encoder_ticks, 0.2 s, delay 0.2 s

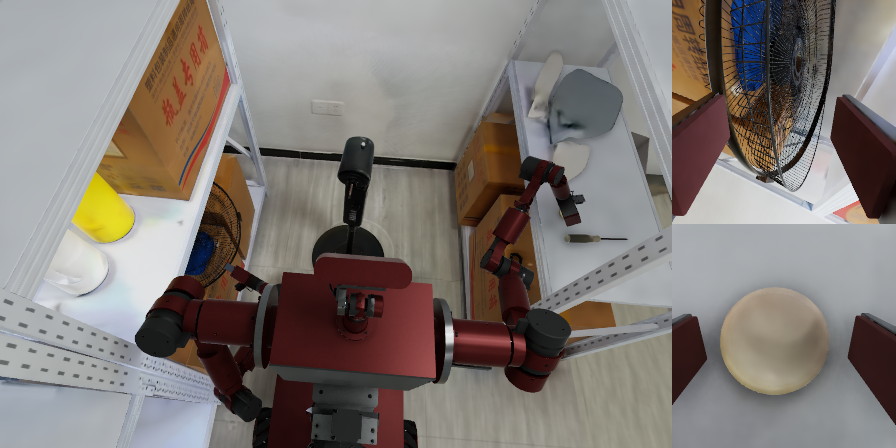R joints 148 -77 -70 -65 139 -98 -137, 533 -735 945, 8 -59 -81, -99 -15 1, 72. L joints -58 -105 126 -112 -80 -86 -9, 297 430 746, 48 82 -33, -2 38 92, 52. Camera -175 37 2082, 46 2 -89, 8 -100 2
3727,1167,1249,1310,3629,936,492,72,1385,851,3484,779,1139,1065,1943,52

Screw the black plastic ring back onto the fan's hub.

3748,1134,1225,1254,3596,871,471,72,1383,854,3481,781,1136,1067,1941,52
